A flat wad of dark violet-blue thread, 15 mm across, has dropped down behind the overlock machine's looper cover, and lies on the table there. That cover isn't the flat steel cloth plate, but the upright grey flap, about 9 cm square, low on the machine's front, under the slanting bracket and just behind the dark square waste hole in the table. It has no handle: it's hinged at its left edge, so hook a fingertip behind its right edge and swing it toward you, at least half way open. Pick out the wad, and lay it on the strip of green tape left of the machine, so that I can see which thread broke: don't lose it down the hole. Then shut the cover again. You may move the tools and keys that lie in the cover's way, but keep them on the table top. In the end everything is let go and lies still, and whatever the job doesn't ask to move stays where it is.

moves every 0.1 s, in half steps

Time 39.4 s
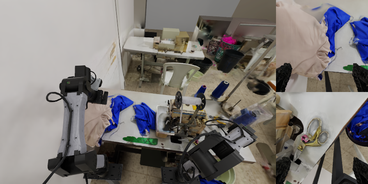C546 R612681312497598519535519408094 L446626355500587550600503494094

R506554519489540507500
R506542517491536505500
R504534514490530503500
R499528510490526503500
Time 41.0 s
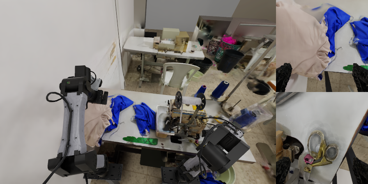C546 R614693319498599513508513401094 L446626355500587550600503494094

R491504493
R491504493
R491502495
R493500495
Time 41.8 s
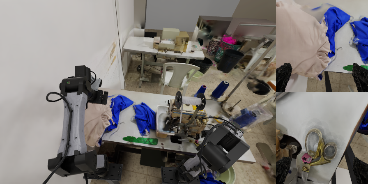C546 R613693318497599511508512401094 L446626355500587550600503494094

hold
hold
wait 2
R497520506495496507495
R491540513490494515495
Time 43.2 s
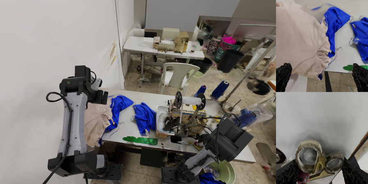C546 R609704317481598499510501401062 L446626355500587550600503494094

R518496518506500495493
R518496518506500495493
R520488516509498491490
R522480516513494489490
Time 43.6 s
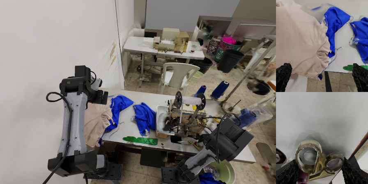C546 R609704317481598499510501401062 L446626355500587550600503494094

R538478500507482491504
R555476486501470494500
R572476482502462496490
R563486471494464503490
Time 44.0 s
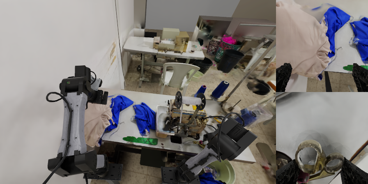C546 R620701318486599501521504402062 L446626355500587550600503494094

R533494470493468507504
R519494472493472509500
R513492474493476509490
R517492476495482509490
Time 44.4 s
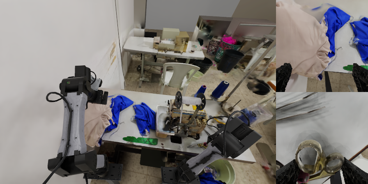C546 R626702317485599498532503405062 L446626355500587550600503494094

R514492478495486507504
R504496481495490507500
R498498486497494506490
R499502490497498506490
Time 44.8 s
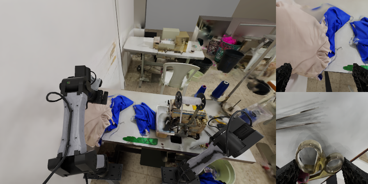C546 R628703316485599497536503407062 L446626355500587550600503494094

R499498490497500506504
R501500494500502504500
R504502500502504502490
R506502499
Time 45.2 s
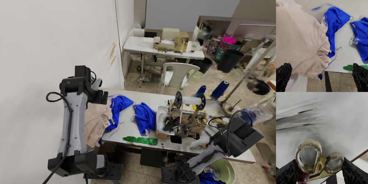C546 R628703316484599497536503407062 L446626355500587550600503494094

R504502500502504502504
R506502499
R506502499502502500490
R506502499
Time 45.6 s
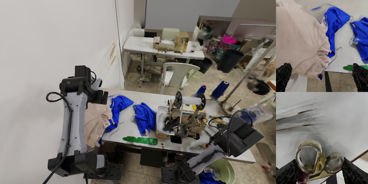C546 R628703316483599497536503407062 L446626355500587550600503494094

R506502499502502500504
R506502499
R506500499502502500490
R504500502
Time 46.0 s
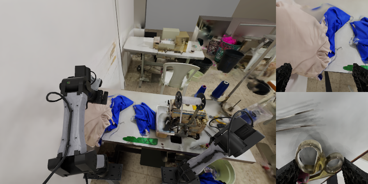C546 R629703316482598498534504406062 L446626355500587550600503494094

R504500502500500498504
hold
R502498502500500498490
R502498502500500498518
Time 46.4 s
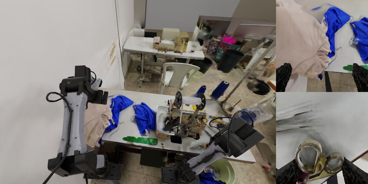C546 R629703316483598498534504406064 L446626355500587550600503494094

R502498502500500498519
R500498502500500500513
R496500500
R494500499
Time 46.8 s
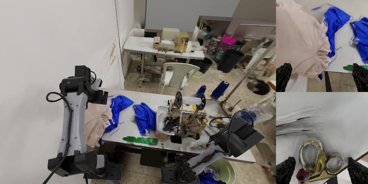C546 R630703316484599498534504406080 L446626355500587550600503494094

R494500497
R494480497502500496500
R492460499505500489500
R480440500516488484500
R470422499528478481500
R462432500532468482500
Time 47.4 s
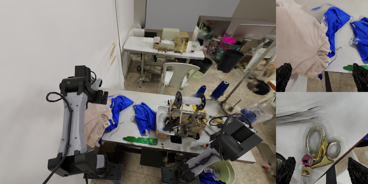C546 R629697316490599503537506407080 L446626355500587550600503494094

R460450506535462486500
R459472509535460490494
R459480511537458490494
R463482514541456487492
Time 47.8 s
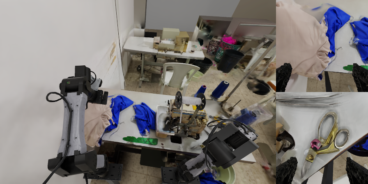C546 R622690316494598518554518418073 L446626355500587550600503494094

R466482516543456485495
R468484518542454483494
R466486520544454483500
R464486522544454483494
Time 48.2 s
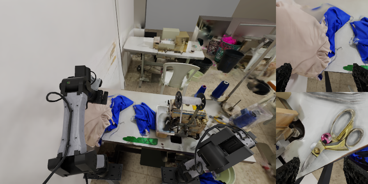C546 R617689316493594533568529433066 L446626355500587550600503494094

R464486522544454483500
R464486524546454481495
R464488522546454481500
R462490522546454481494
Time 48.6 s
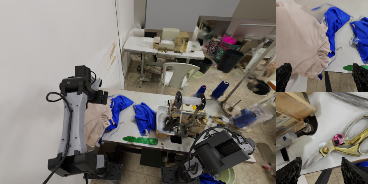C546 R612689317490587548580535452060 L446626355500587550600503494094

R460488525548454479495
R460488525548456479494
R461488527550456478500
R461488527550456478494
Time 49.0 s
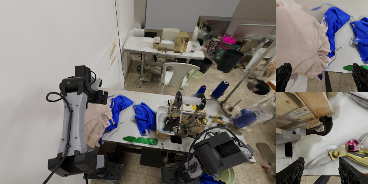C546 R608690319485578560589537474052 L446626355500587550600503494094

R459490527550456478500
R455494529548456481500
R453498529549458485500
R451500530549458485500
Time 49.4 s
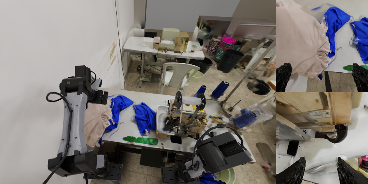C546 R603690322477568570595532499049 L446626355500587550600503494094

R451500532549460485500
R451500534549460485500
R454500535549460487500
R454502541547460487500
